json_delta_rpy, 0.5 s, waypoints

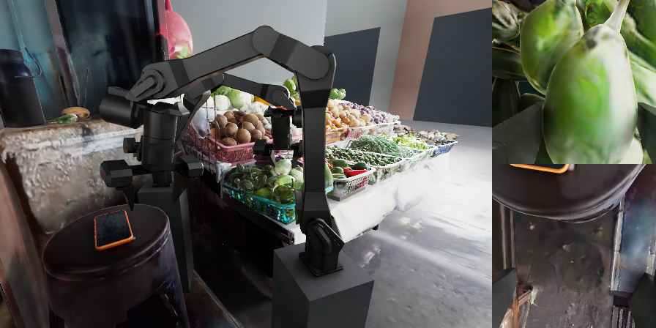R -191 -21 115, -12 18 -98, 99 -10 -14, 86. L 262 -42 84, 33 11 -94, 43 -90 5, 55. Camera -388 -464 343, 70 64 -32, 67 -74 -1

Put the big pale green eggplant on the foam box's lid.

{"right": {"position": {"x": -0.2, "y": 0.2, "z": 0.1}, "rotation": {"roll": 0.1, "pitch": 0.0, "yaw": 0.0}}, "left": {"position": {"x": -0.5, "y": 1.1, "z": 0.0}, "rotation": {"roll": 0.2, "pitch": 0.3, "yaw": 0.1}, "grip": 0.52}}
